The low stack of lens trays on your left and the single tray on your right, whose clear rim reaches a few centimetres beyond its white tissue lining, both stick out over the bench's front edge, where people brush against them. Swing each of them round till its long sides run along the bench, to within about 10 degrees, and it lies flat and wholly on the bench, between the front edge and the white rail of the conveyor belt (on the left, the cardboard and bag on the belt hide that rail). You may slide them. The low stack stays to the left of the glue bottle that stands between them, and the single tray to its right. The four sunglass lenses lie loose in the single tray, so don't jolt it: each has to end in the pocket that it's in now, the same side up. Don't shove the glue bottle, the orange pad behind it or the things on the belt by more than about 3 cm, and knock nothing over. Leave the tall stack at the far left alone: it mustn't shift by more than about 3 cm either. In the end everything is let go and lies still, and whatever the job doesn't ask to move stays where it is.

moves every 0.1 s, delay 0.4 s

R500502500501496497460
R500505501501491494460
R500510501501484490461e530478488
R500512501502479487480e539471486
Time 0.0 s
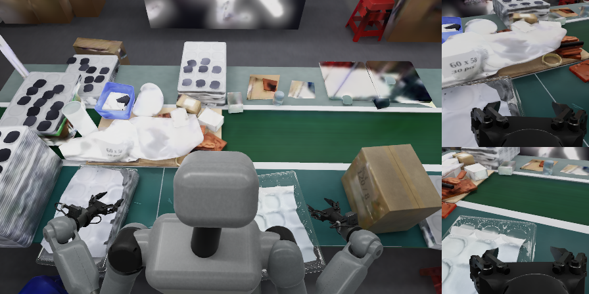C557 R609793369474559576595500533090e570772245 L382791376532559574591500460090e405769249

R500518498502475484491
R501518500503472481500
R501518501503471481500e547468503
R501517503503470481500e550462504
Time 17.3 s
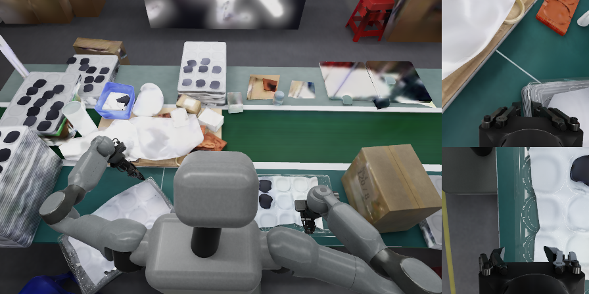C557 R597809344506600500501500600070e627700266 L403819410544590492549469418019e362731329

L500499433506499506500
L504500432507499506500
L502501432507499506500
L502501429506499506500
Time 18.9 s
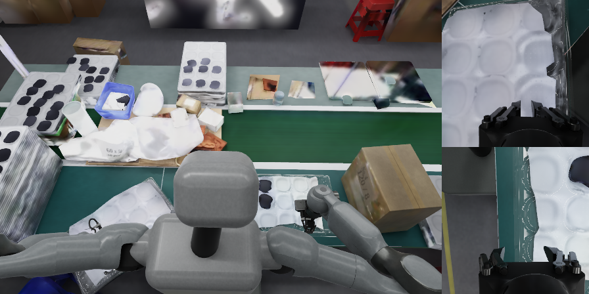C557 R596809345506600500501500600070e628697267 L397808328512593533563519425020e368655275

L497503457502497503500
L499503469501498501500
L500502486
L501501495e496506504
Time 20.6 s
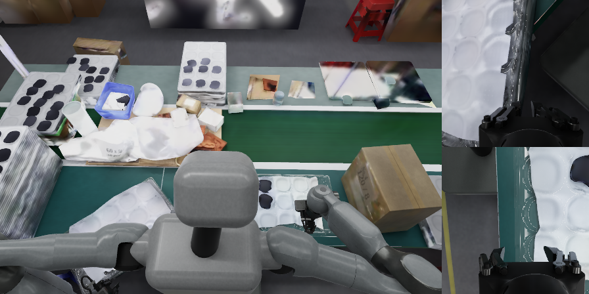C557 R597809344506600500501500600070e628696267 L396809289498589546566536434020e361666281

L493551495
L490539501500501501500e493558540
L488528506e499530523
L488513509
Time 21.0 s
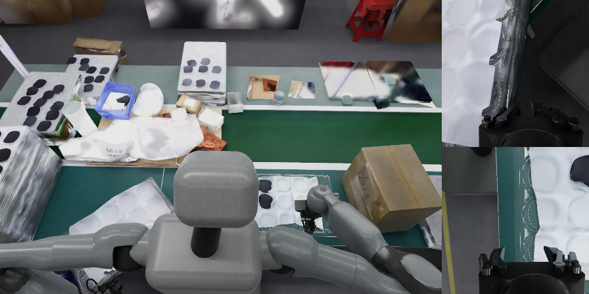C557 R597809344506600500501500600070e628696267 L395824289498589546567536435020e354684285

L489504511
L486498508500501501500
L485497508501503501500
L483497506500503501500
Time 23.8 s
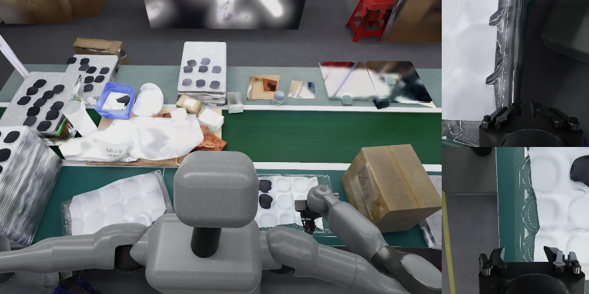C557 R597809344506600500501500600070e628696267 L353831310507592539538534414018e358673280

L477492523502504504500
L476491525502504504500
L477492525502504505500
L478492527502504505500
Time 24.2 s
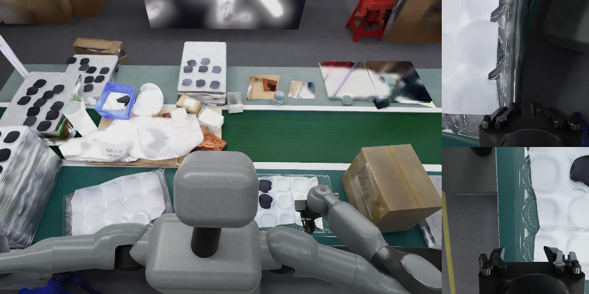C557 R597809344506600500501500600070e628696267 L346829316506592538532535412018e358672280

L479492526502504504500
L479491527503504504500
L480492527503504504500e498502506
L481492528502504504500e498502507
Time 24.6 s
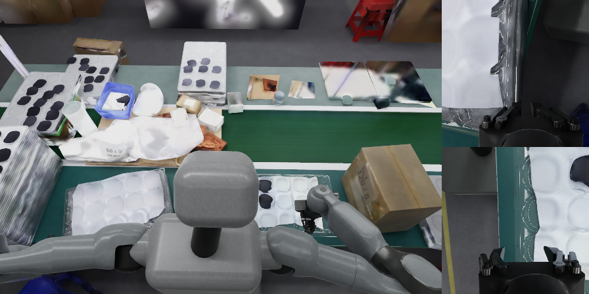C557 R597809344506600500501500600070e628696267 L338827322505593537524534409018e358672280

L481492527502504504500
L482491528503504503500
L482492527502504503500
L483492526502504504500
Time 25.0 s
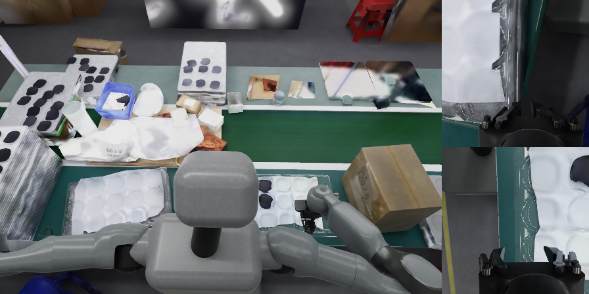C557 R597809344506600500501500600070e628696267 L332826328503593536517535408018e357673281

L486492526503503503500
L489493523503502502500
L490493522503502502500
L491493522503503502500
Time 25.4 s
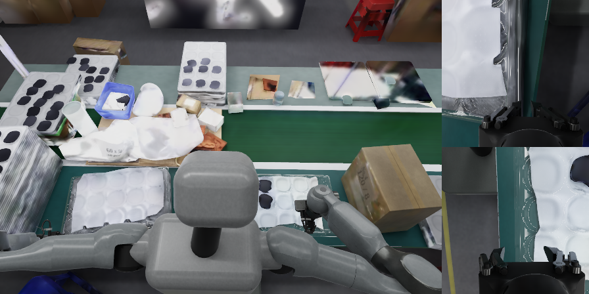C557 R597809344506600500501500600070e628696267 L327824335502594535510535407018e357675283

L491493521503503502500
L494486517503501502500
L497480513
L499473502
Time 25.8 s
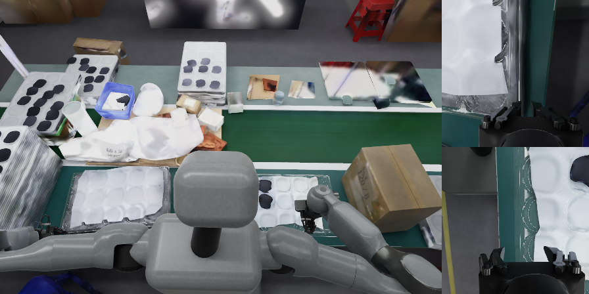C557 R597809344506600500501500600070e628696267 L323823340501594535506535406018e356676283

L500470493
L500474479501500500540
L502482467500500500540e512476496
L502489470499500500529e509482499
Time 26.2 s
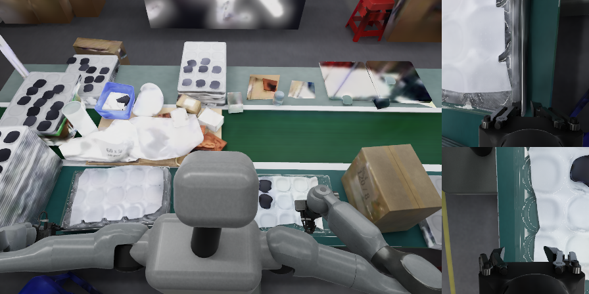C557 R597809344506600500501500600070e628696267 L321818342500593536504536407019e357673282

L501493475498500500510
L501496489
L500499495
hold
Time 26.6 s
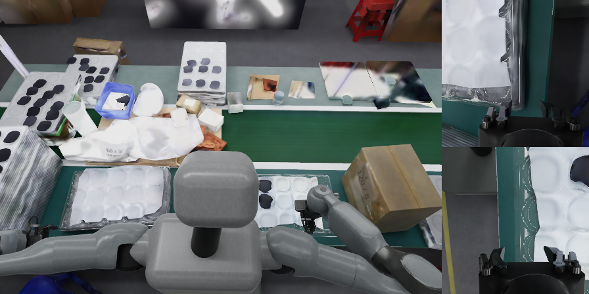C557 R597809344506600500501500600070e628696267 L321808334500592538504538408054e362665278

hold
hold
hold
hold
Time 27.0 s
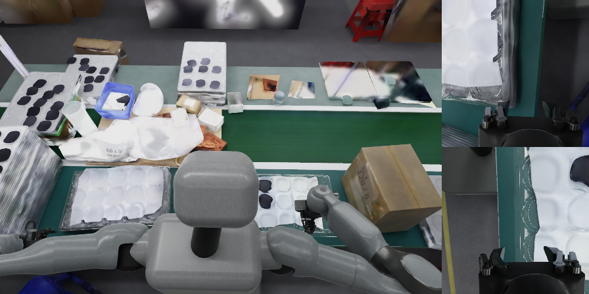C557 R597809344506600500501500600070e628696267 L322807330500593537504537407060e363662278

hold
hold
hold
hold
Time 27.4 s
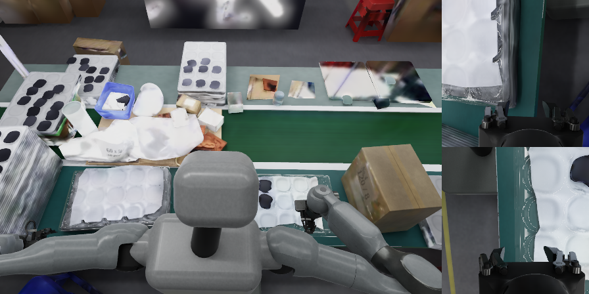C557 R597809344506600500501500600070e628696267 L322807330500593537504537407060e363662278

hold
hold
hold
hold
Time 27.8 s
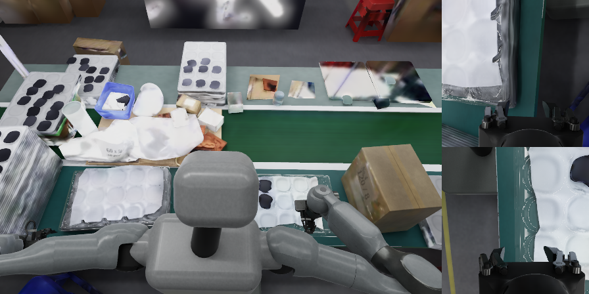C557 R597809344506600500501500600070e628696267 L322807330500593537504537407060e363662278

done
